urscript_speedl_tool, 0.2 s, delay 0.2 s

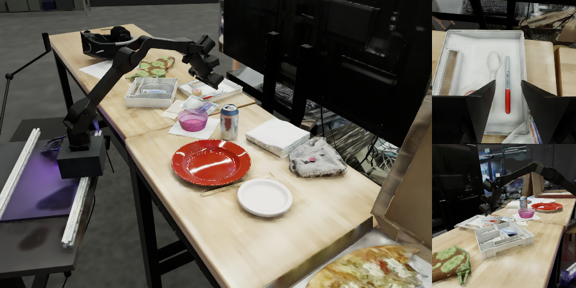R -13 659 1506, 43 84 33, 61 0 -79, 45. Camera 718, 0 54 84, 100 0 0

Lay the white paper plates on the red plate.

speedl(in_tool([0.032, 0.476, -0.268, -0.37, 0.06, 1.29]), a=5)
rq_move(122)
